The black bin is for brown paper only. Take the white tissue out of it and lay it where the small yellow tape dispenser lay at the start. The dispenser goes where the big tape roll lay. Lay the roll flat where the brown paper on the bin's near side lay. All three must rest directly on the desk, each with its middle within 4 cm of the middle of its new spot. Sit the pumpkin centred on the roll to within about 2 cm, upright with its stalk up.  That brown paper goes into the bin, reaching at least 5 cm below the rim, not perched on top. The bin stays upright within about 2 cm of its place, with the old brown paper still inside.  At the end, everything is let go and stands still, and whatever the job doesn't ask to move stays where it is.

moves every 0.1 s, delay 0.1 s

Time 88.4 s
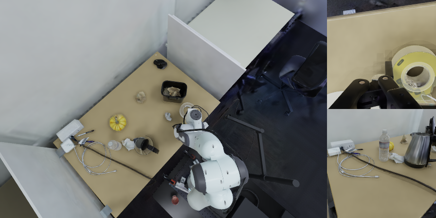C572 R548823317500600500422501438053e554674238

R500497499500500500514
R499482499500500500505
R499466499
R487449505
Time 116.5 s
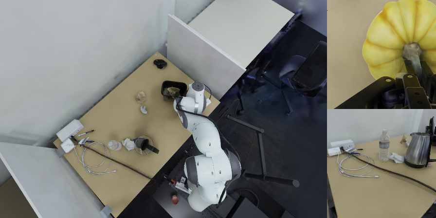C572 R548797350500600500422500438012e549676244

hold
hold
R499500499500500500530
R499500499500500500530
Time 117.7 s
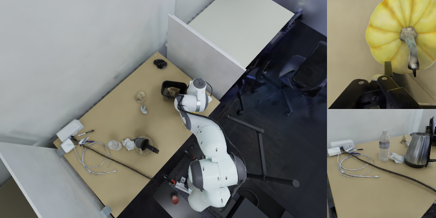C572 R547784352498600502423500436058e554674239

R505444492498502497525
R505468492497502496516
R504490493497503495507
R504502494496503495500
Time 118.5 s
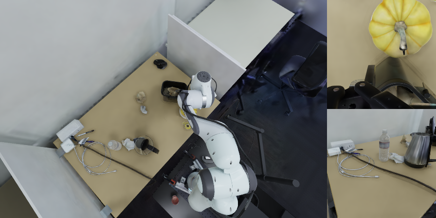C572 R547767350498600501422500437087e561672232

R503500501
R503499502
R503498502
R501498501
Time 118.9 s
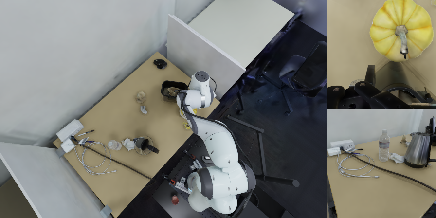C572 R548767350501600500421500438087e560672233

hold
hold
hold
hold
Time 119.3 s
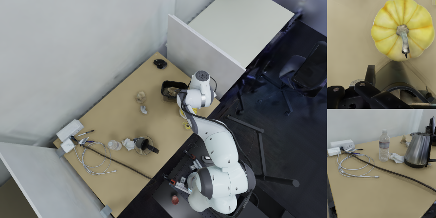C572 R548767350501600500421501438087e560672233

hold
hold
hold
hold
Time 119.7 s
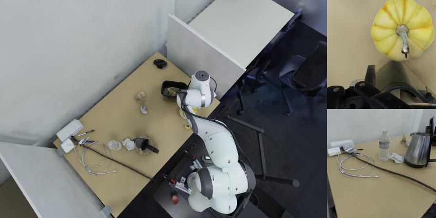C572 R548767350501600500421501438087e560672233

hold
hold
hold
hold
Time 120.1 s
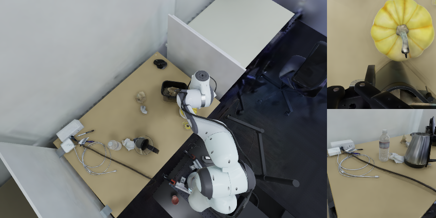C572 R548767350501600500421501438087e560672233

hold
hold
hold
hold
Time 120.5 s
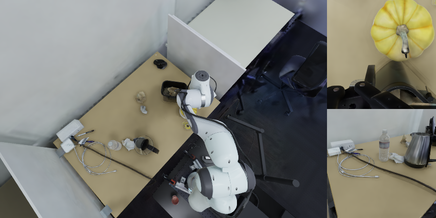C572 R548767350501600500421501438087e560672233

done
